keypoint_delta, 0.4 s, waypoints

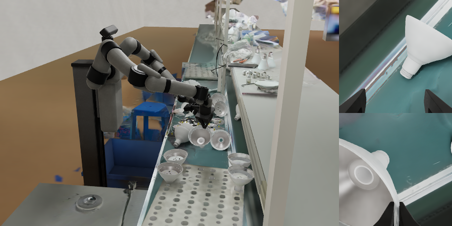R 176 654 1596, 3 96 29, 48 -27 84, 4. L 227 718 1950, 67 48 -57, -74 35 -58, 49. Camera 879, 0 34 94, 100 0 0

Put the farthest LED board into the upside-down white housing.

R503514485489504451484515446 L510517532541502546491529537
